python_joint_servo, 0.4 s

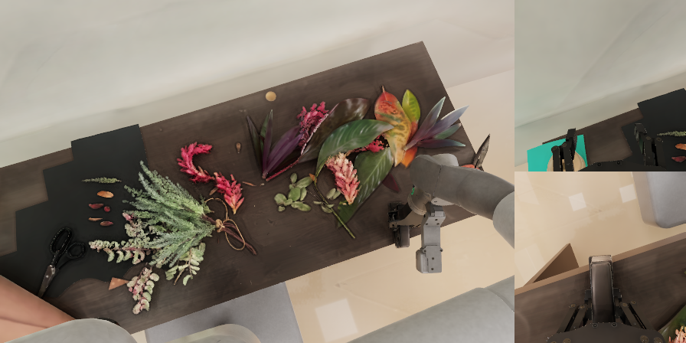R joints 56 85 -109 -88 -66 -43 13, 164 -498 23, -17 5 -98, 25 97 1, 24. L joints 7 25 -19 -116 -9 56 -32, 475 338 249, 81 -19 -56, -25 -97 -3, 72. Camera 115 -140 1018, 26 -8 -96, -28 -96 0
right.servo_j([0.971, 1.489, -1.905, -1.534, -1.156, -0.754, 0.233])
right.gripper.move(0.024)
left.servo_j([0.119, 0.440, -0.326, -2.032, -0.150, 0.970, -0.562])
left.gripper.move(0.072)

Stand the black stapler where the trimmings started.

right.servo_j([0.976, 1.499, -1.900, -1.548, -1.152, -0.760, 0.251])
right.gripper.move(0.012)
